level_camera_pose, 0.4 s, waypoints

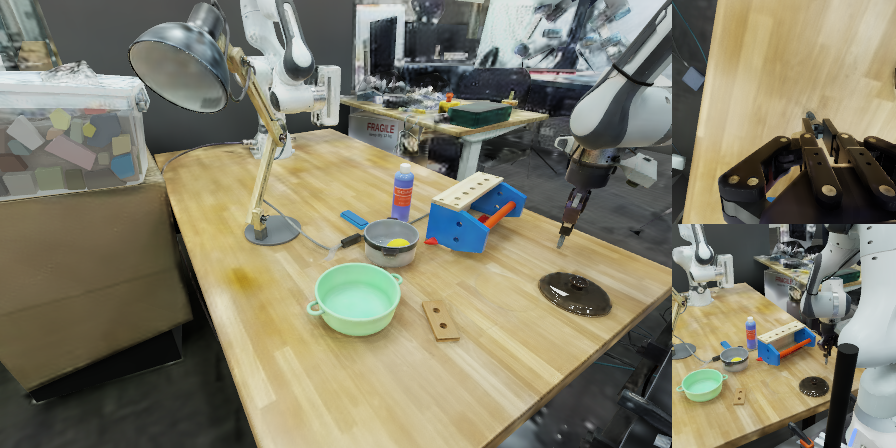R 539 390 653, 1 100 -1, -66 0 -75, 17. Camera 449, 0 50 87, 100 0 0
R635598413501600499434500425017

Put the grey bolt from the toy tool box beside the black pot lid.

R635598413500600500434500425000
